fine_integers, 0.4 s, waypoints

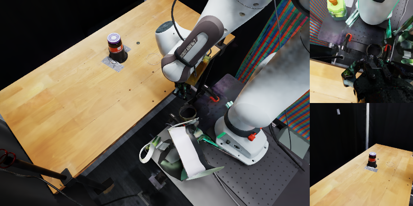R 224 40 76, -38 -10 -92, -29 96 1, 33. Camera -18 439 851, 35 -30 -89, -65 -76 0
22389,3957,7629,4067,-27136,654,3336

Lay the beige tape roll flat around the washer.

19042,2898,888,4396,-27366,767,3359
